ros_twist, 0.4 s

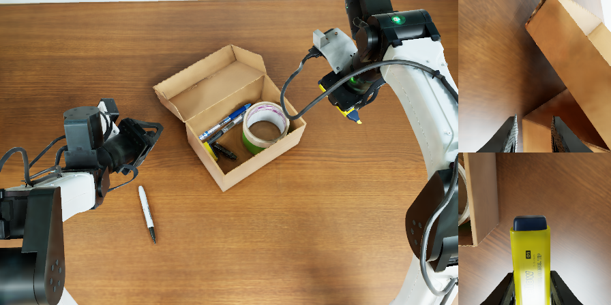R 421 -186 164, 15 10 -98, 54 -84 0, 23. L 403 158 60, 60 -55 -57, 32 -50 81, 24. Camera 30 33 916, 36 -2 -93, -3 -100 1

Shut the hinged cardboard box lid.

right_twist: {linear: {x: 0.000, y: 0.000, z: 0.000}, angular: {x: 0.00, y: 0.00, z: 0.00}}
right_gripper: {position: 0.000}
left_twist: {linear: {x: 0.022, y: -0.002, z: -0.023}, angular: {x: -0.08, y: -0.06, z: 0.00}}
left_gripper: {position: 0.023}
